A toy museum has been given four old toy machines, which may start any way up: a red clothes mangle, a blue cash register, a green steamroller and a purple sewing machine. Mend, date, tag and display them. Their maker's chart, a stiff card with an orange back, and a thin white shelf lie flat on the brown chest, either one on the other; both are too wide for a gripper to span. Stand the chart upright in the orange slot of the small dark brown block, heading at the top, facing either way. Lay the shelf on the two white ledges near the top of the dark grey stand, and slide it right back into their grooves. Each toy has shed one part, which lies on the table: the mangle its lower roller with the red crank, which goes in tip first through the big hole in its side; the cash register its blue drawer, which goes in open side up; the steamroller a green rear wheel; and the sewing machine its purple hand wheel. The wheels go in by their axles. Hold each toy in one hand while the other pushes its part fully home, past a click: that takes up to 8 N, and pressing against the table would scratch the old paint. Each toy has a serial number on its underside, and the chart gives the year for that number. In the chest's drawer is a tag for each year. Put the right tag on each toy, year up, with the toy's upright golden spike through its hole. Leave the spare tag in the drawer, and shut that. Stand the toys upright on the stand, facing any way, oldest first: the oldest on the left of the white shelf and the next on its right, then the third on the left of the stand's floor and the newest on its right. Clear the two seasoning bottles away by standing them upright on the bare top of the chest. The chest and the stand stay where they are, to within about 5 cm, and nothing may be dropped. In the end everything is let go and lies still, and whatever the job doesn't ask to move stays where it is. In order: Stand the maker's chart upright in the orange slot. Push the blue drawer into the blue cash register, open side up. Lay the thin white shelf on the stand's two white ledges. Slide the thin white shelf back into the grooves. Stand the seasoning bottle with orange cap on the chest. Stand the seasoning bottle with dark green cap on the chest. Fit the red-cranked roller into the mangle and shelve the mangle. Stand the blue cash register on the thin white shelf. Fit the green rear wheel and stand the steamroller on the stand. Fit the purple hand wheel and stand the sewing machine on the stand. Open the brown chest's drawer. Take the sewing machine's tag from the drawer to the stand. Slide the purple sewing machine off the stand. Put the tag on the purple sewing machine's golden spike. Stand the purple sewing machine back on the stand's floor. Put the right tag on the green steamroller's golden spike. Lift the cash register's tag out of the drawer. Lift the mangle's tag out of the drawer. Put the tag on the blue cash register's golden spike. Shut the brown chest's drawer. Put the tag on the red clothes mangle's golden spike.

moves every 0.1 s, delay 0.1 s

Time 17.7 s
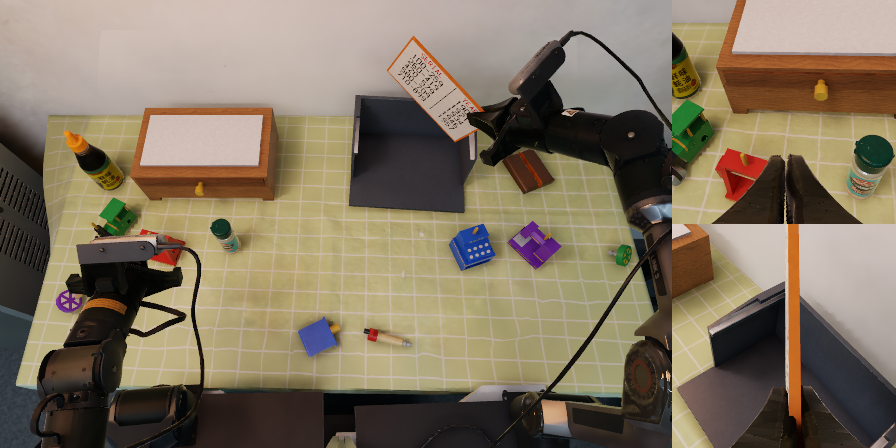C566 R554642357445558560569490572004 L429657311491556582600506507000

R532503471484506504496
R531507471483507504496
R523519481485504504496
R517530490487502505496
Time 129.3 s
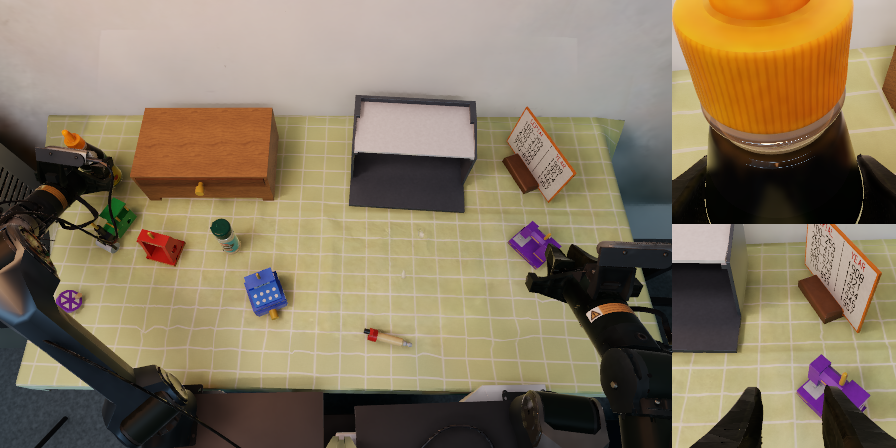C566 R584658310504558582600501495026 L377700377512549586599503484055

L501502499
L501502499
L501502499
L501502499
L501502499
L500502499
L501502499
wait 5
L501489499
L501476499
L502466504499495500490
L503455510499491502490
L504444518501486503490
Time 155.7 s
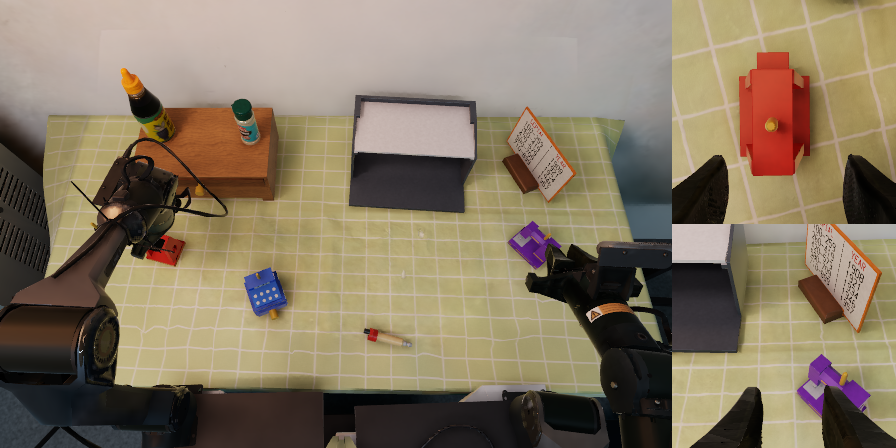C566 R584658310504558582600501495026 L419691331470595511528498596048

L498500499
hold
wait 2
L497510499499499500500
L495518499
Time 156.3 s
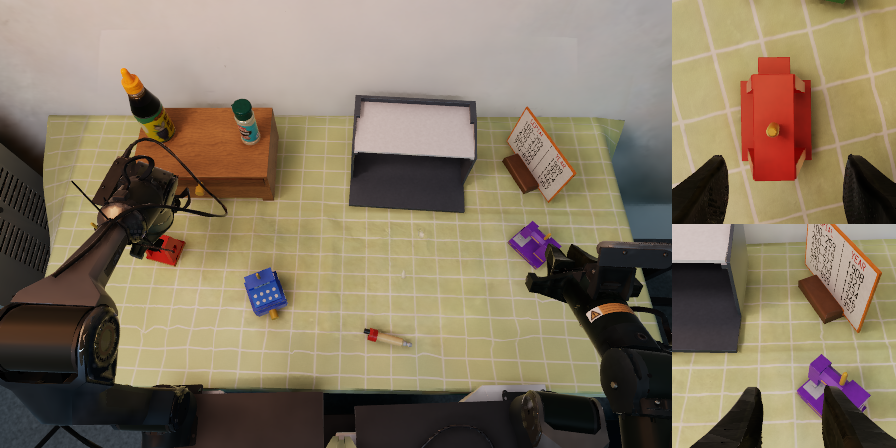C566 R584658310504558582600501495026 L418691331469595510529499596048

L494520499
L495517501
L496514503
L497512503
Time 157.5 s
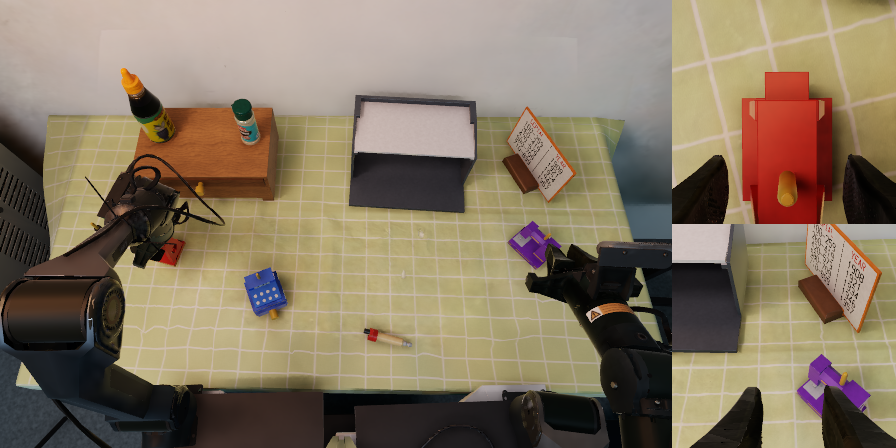C566 R584658310504558582600501495026 L415703331469595509528500596048

L500500501501500500460
L500500501501500500466
L501500501501500500479
L501500501501500500479
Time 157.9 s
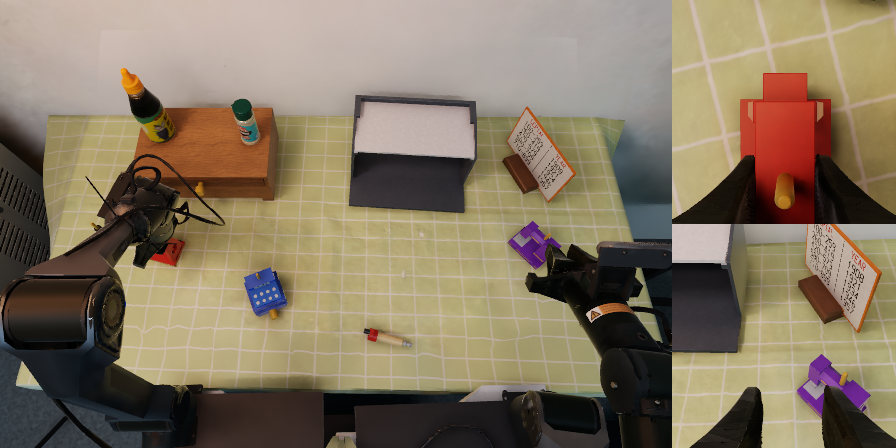C566 R584658310504558582600501495026 L414703331469594509528500596022

L501500501501500500479
hold
hold
hold
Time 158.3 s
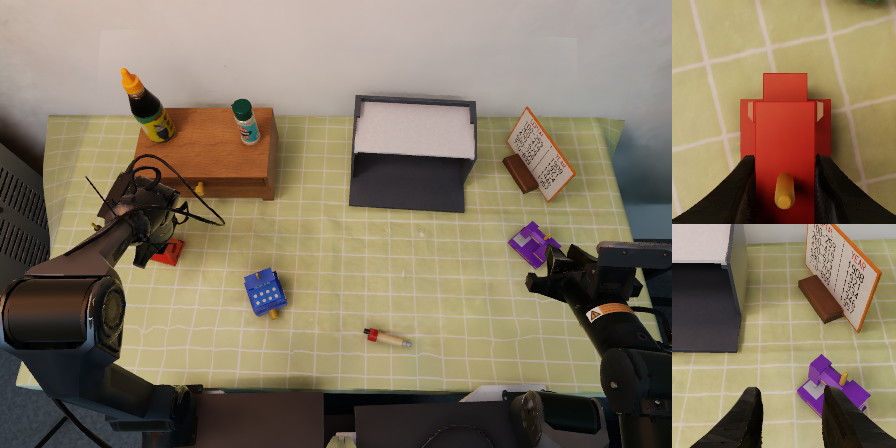C566 R584658310504558582600501495025 L414703331468594509527500596022

hold
L501487501
L501474501
L513470502500507500490
L525468504501513500490
L537476505501518500490
L543483506501521500490
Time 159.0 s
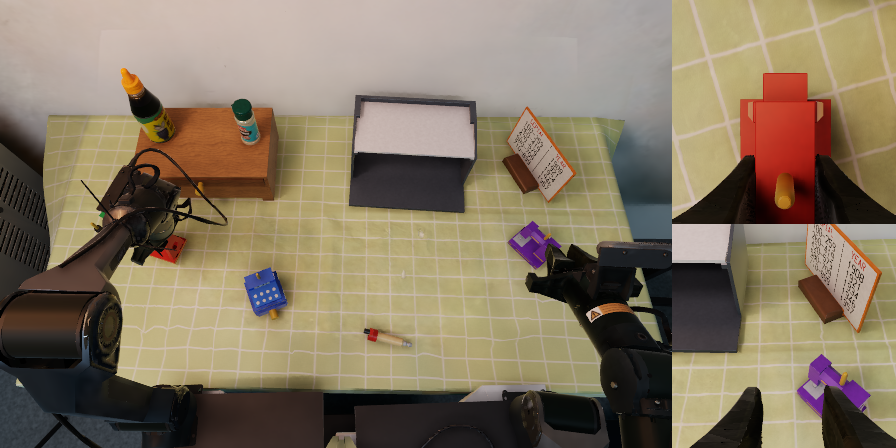C566 R584658310504558582600501495025 L418697331469594511535500594022

L545488506501523500490
L545491505501523499490
L545493503501523499490
L546494503501523499490
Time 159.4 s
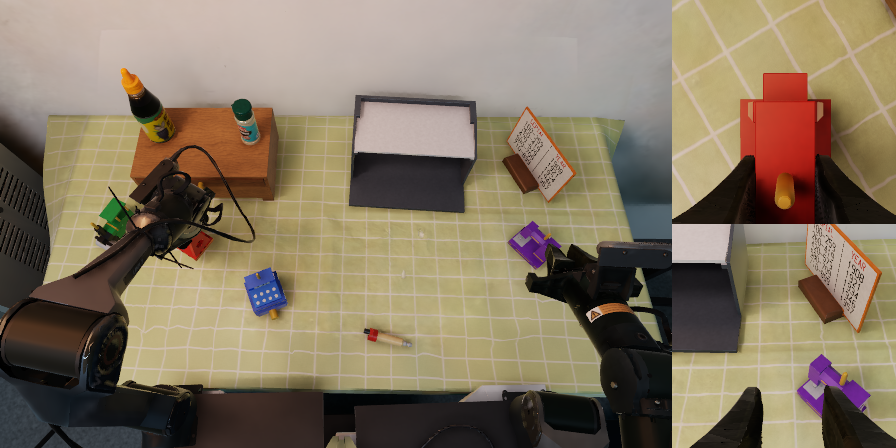C566 R584658310504558582600501495025 L432695332472594518557501582022

L547494504502524499490
L547493504502524499490
L547493504502524499490
L548493504502524499490
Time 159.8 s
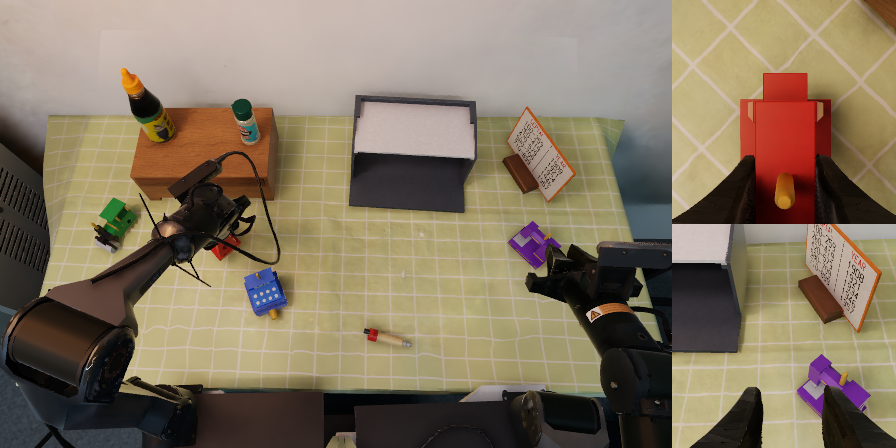C566 R584658310504558582600501495025 L446695332478594524576501565022

L548493505502524499490
L549493507502524498490
L550493508502524498490
L550493507502523498490
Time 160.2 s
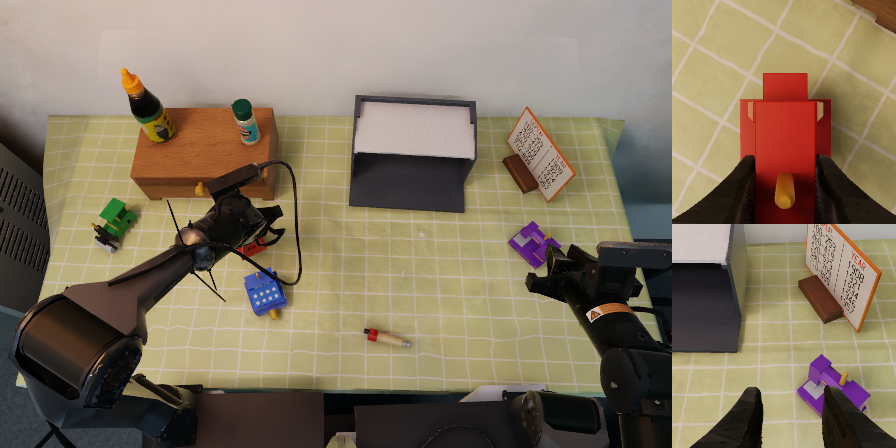C566 R584658310504558582600501495025 L460695332485594529590501543022

L551494506502524499490
L548494506502522498490
L536494505501516498490
L532494505501514498490
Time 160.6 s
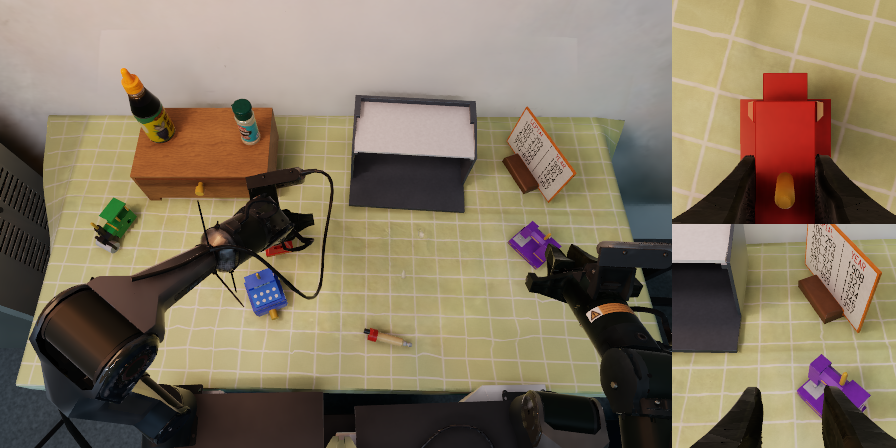C566 R584658310504558582600501495025 L473696333493594532598501520022

L529494505502513498490
L529494505502512498490
L527494504502511498490
L521494504502508498490
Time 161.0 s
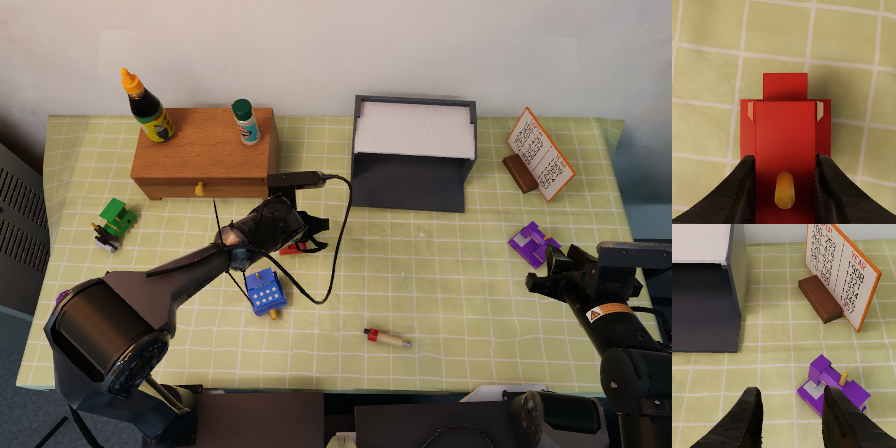C566 R584658310504558582600501495025 L480696333497594533600501507022

L516496504502505498490
L512499504502503498490
L511500504502503498490
L511501504502503498490
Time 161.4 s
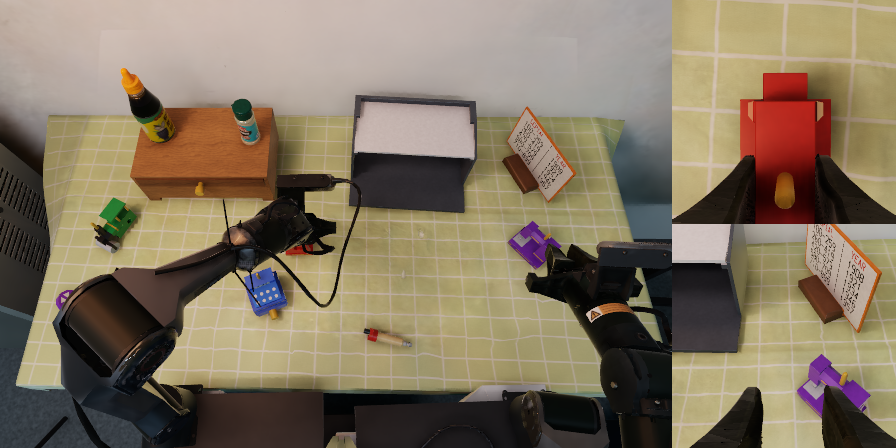C566 R584658310504558582600501495025 L483698333498594533600501502022

L509502503501502498490
L508502502
L506500502
L506498501
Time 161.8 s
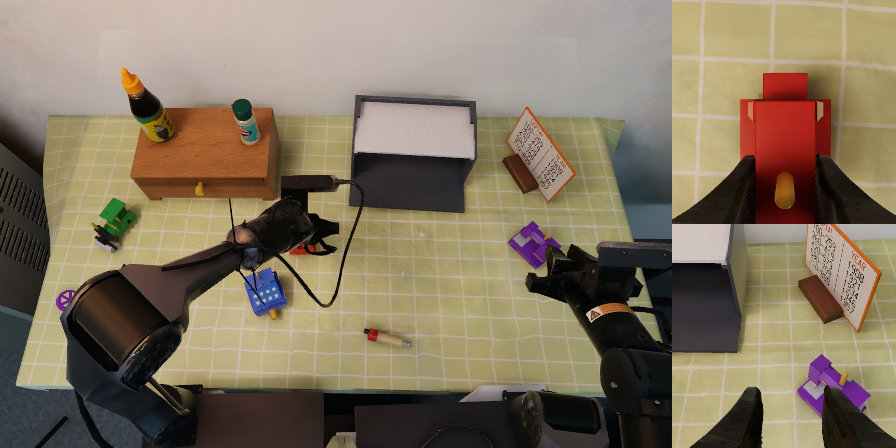C566 R584658310504558582600501495025 L484699334499594533600500501022

L505497501
L505496501
L505496501
L505496501
L505496501
L504496501
L503497502
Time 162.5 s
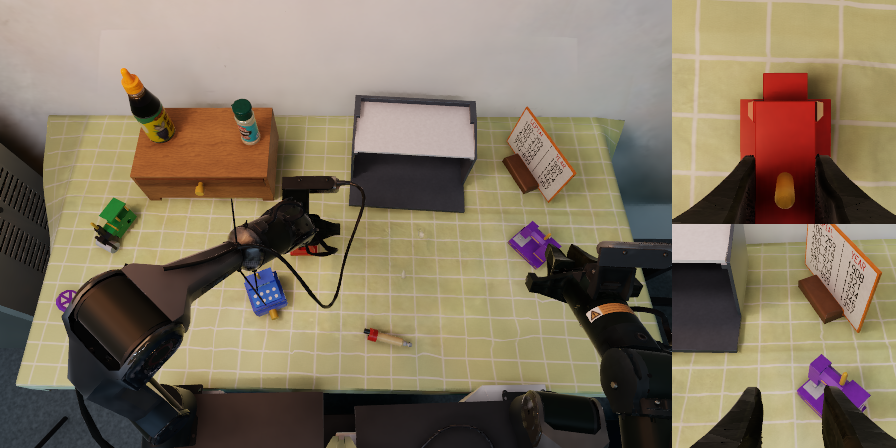C566 R584658310504558582600501495025 L485700333500594533600500500022

L503497502
L502497502
L502498501
hold
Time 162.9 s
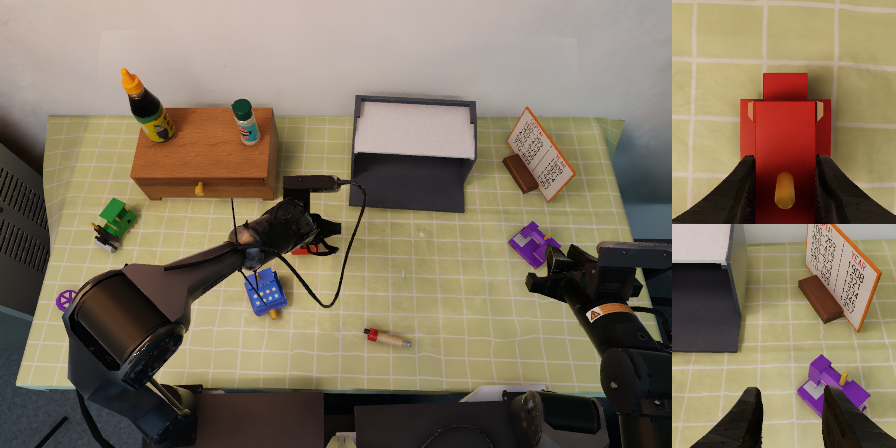C566 R584658310504558582600501495025 L485699334500594533600500500022

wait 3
L500503501
L500507501
L500509501500501501490
L498512500
L497511499
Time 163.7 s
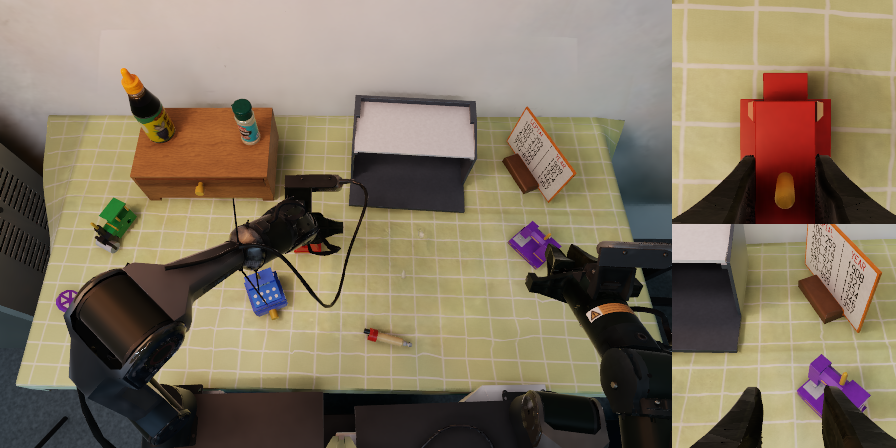C566 R584658310504558582600501495025 L486700335502594534600498499022

L496512498
L496514498
L495513497
L495510497
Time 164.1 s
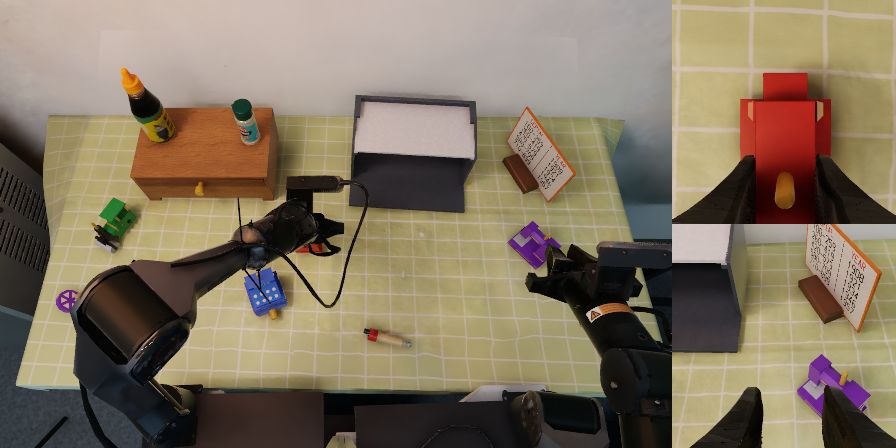C566 R584658310504558582600501495025 L487701335502594535600498499022

L495508497
L495507497
L495507497
L495507497499500502522
L496506497499500502522
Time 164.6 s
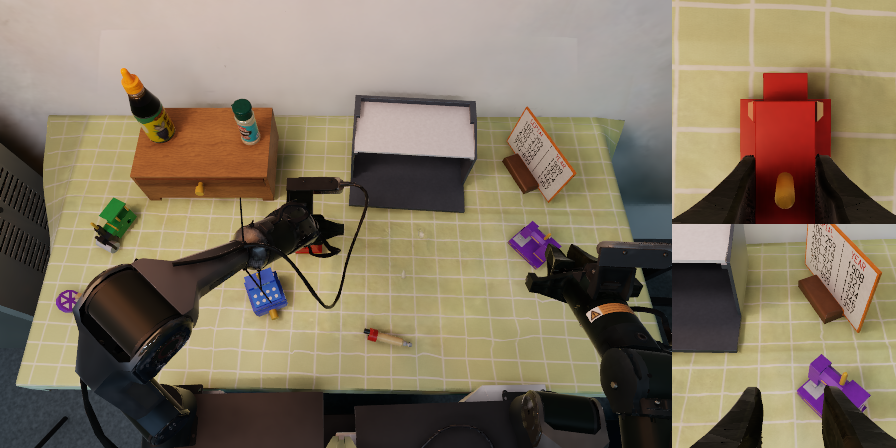C566 R584658310504558582600501495025 L487703335501594534600499499024

L497504498499500501517
L497503497
L498503498
L499502499
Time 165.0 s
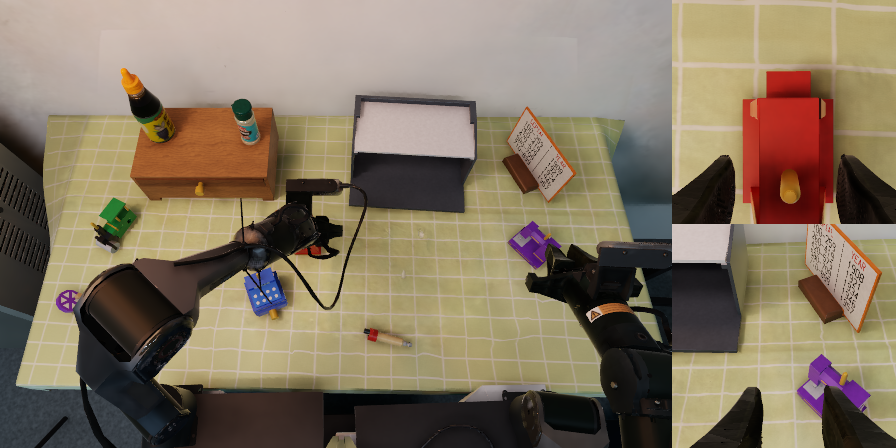C566 R584658310504558582600501495025 L486703335501594534600500499042

L499501499
hold
hold
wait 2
R500494512502499496540 L499488495
